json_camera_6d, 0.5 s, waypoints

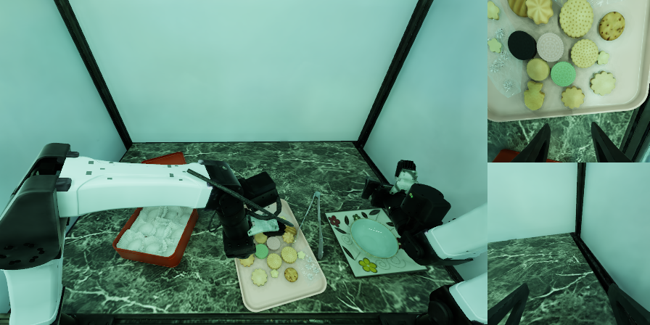R 439 61 628, 24 -51 83, 97 17 -18, 94. L -2 217 522, 15 73 66, 13 65 -75, 51. Camera 580, -1 -76 -65
{"right": {"position": [0.439, 0.061, 0.628], "rotation": [0.044, -0.844, -0.534, 0.969, 0.166, -0.182], "gripper": 0.094}, "left": {"position": [-0.002, 0.217, 0.522], "rotation": [0.980, -0.200, -0.002, 0.131, 0.649, -0.749], "gripper": 0.051}}

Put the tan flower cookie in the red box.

{"right": {"position": [0.439, 0.061, 0.628], "rotation": [0.044, -0.844, -0.535, 0.969, 0.166, -0.182], "gripper": 0.094}, "left": {"position": [0.000, 0.235, 0.529], "rotation": [0.980, -0.197, 0.011, 0.138, 0.645, -0.751], "gripper": 0.052}}
